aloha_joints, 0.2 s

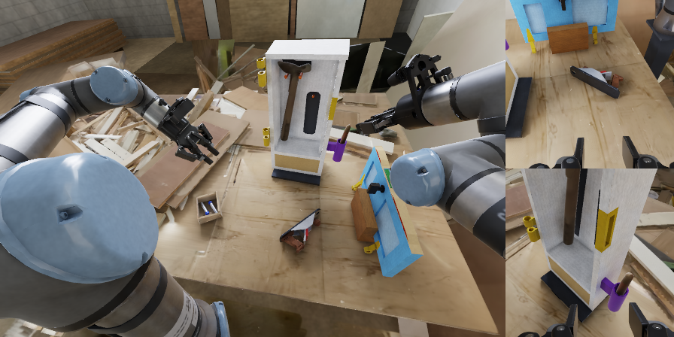R joints -69 -82 -112 -30 100 -14, 572 -183 374, 60 41 -69, 60 -80 5, 50. L joints -62 -99 -88 -117 57 139, 496 255 295, -15 -69 -71, -98 21 1, 38. Camera 73 6 734, 65 19 -74, 17 -98 -10
[-1.081, -1.721, -1.533, -2.035, 1.001, 2.431, 0.44, -1.209, -1.424, -1.963, -0.527, 1.742, -0.240, 0.57]

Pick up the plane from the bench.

[-1.105, -1.414, -2.024, -1.500, 0.802, 1.851, 0.46, -1.575, -1.485, -1.763, -1.069, 2.179, -0.879, 0.57]
